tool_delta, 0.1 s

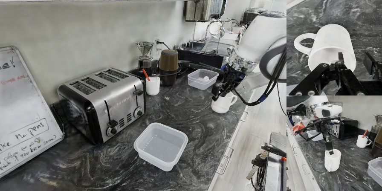R 325 364 573, -12 96 27, -91 1 -42, 41. Camera 447, -1 52 86, 100 3 0

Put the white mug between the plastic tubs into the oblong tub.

R499500506500498500501
